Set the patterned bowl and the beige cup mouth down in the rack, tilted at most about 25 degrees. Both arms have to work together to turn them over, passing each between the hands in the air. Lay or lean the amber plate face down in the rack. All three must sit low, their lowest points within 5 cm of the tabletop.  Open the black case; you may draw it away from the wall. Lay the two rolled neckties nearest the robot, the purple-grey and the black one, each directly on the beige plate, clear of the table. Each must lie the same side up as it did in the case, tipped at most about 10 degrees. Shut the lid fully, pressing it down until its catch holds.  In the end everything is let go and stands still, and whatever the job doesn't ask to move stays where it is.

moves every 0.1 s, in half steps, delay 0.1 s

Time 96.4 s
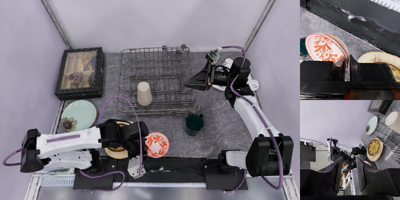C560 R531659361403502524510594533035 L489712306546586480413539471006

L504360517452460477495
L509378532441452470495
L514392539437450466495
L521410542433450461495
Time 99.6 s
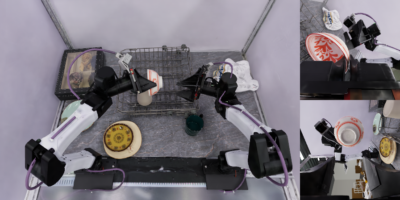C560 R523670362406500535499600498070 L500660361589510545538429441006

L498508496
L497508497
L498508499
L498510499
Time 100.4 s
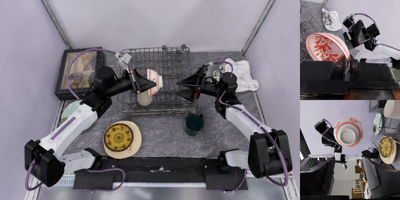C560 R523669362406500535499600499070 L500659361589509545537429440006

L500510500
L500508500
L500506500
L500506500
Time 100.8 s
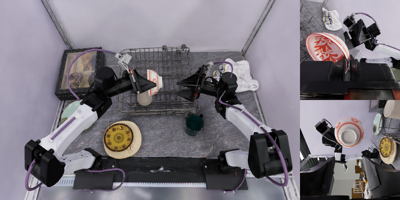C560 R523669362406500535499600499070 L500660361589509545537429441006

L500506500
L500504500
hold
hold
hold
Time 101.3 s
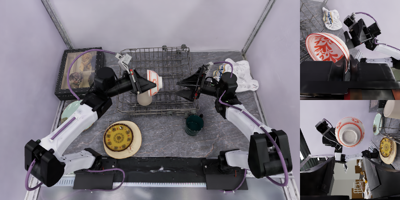C560 R523669362406500535499600499070 L500660361589510545538429441006

hold
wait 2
R478502507
R454502516
R435504523
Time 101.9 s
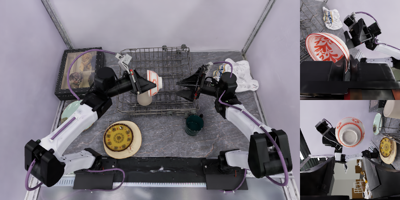C560 R523669362406500535499600498070 L500661361589510545538428441006

R433502529
R441498531504506501500
R447490534507508501500
R457488529509508502500
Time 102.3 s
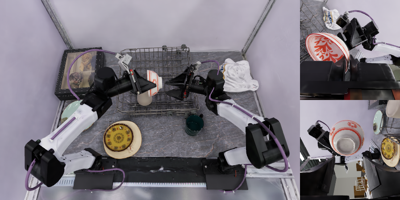C560 R512671364405502532501600494070 L500661361589510545538429441006

R466486524509508502500
R483490517509508502500
R494490513509506502500
R498488509509504502500
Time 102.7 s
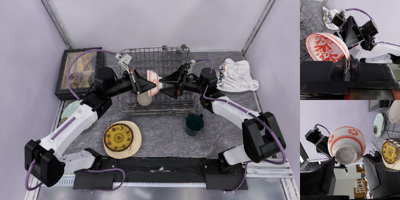C560 R506671367406503534501600494070 L500661361589510545538429441006

R500488506509504502500
R499488504509502502500
R500490503509502502500
R499490502509502502500
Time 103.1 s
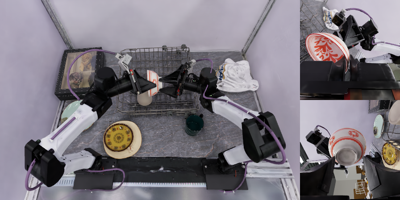C560 R506671368406503535501600495070 L500661361589510545538429441006

R500494500507500501500
hold
hold
hold
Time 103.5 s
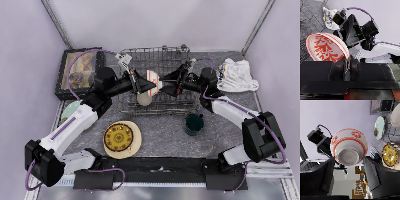C560 R506670368406501535500600498070 L500661361589510545538429441006

hold
hold
R500502500499500502460
R500502500499500502460
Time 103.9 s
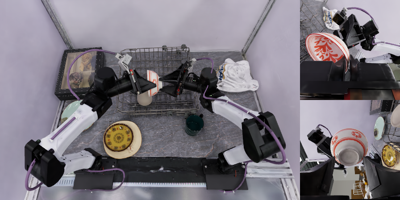C560 R506670368406500535500600499070 L500661361589510545538429441006

R500502500499500502460
R500500497497500500460
R500500497497500500460
R500500497497500500460
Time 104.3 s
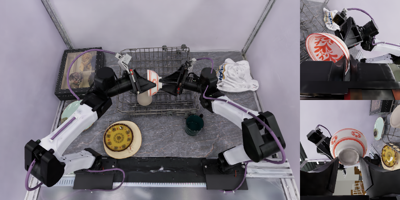C560 R506670369407500535500600499051 L499660361589510545538429441006

L501502498499500502530
L501500498499500502530
L501502498497500500527
L501506498
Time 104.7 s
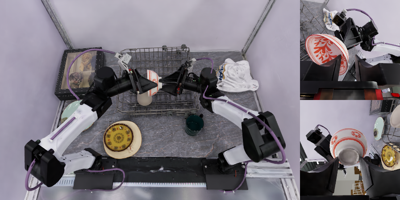C560 R506670369406501535500600499051 L499660361589509545538429440034

L501510498
L501510498
L501510498
L468506482
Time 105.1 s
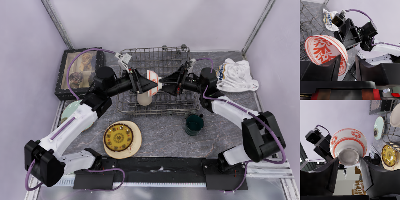C560 R506670368406501535500600498051 L500659361589509545538429440035

L434502466
L403502456499498504500
L386506449499498507500
R511504512507494477490 L388536498502488534509
R522510524512490452490 L393572550504476559509
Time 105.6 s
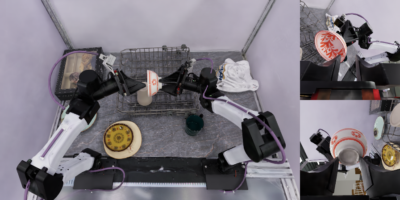C560 R506670368406501535500600498051 L488654357587506549539431439035

R531512535518484431490 L396594595504464581515
R540512537523480422490 L394600620511458591509
R546544529515476412490 L383600626516450598515
R548580521505476406490 L370592628521446601509
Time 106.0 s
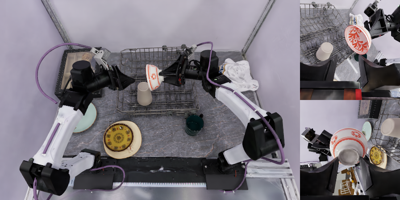C560 R507665374408518535522597508051 L474660368575524562563447443052

R555598516502478403490 L362580632524444600515
R562594514504478400490 L358574636524444600509
R566590507506476405490 L358574634518444598514
R564584502508476409490 L362568632519446594508
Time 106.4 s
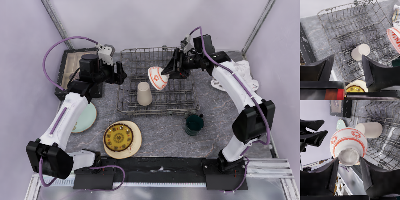C560 R513673383424557531563576518051 L457676389537547580592491462069

R561588497507474413490 L369558624516448585505
R562590498505476417490 L375550617515450577500
R563594504507478422490 L383552608509452569500
R565596511509480423490 L388554602506454563500
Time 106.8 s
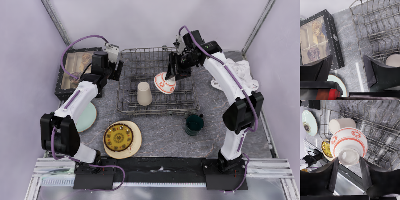C560 R519684384448581529585545528051 L441692407500554584594529482076

R565594514511480423490 L393558596501454559500
R564594518511480423490 L390562590498452557500
R552570513507484443490 L398558575499458547500
R540552506501488462490 L408552560500462540500
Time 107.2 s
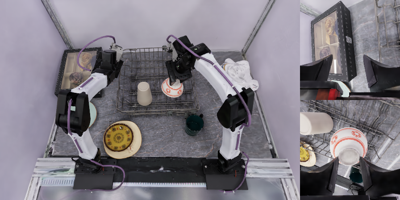C560 R525695386475592531592513536051 L431706422471553580585553496076

R529530504498492477490 L425544541502472528500
R520518501498494487490 L439536534506480521500
R516516500496496489490 L452538528507486514500
R511516499497496492490 L456544526508490509500
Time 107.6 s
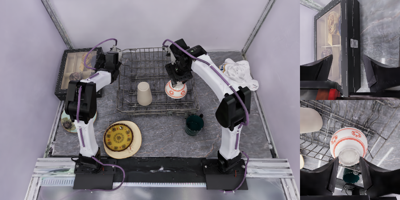C560 R528698387483593532592503539051 L423717428457550575578563503076

R510516498495496493490 L463530518505492507500
R508514497494498495490 L470514511503492505500
R505508497 L476500503503494505500
R505504494 L480492501503494505500
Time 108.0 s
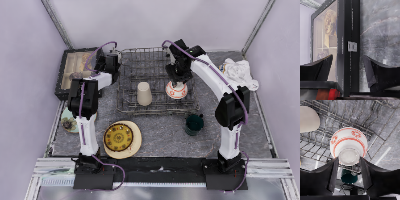C560 R529700388485594531591501541051 L420723431455549575577564505076

R504498495 L480494501503494505500
R503494500 L480496499502494504500
R502492501 L481498497500494506500
R500492503 L483500496499494504500
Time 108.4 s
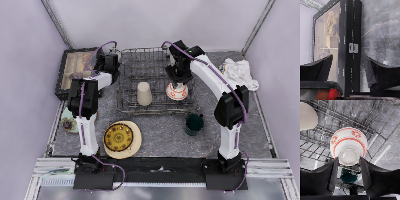C560 R529701387486595529591501541051 L420722432454547575576565506076

R499492502 L489502498
R497492503 L496504499
R497492503
R497492503
